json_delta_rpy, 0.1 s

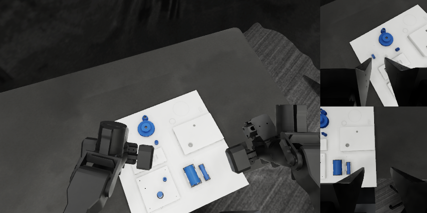R 244 -320 164, 39 0 -92, 0 -100 0, 50. L 378 10 139, 49 -23 -84, -47 -88 -3, 24. Camera 169 -34 789, 40 -14 -90, -36 -93 -1

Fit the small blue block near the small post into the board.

{"right": {"position": {"x": 1.3, "y": -15.3, "z": 11.6}, "rotation": {"roll": 0.1, "pitch": -2.4, "yaw": -0.1}, "grip": 0.59}, "left": {"position": {"x": 2.4, "y": -21.1, "z": -13.3}, "rotation": {"roll": 0.4, "pitch": 1.2, "yaw": -2.2}, "grip": 0.30}}
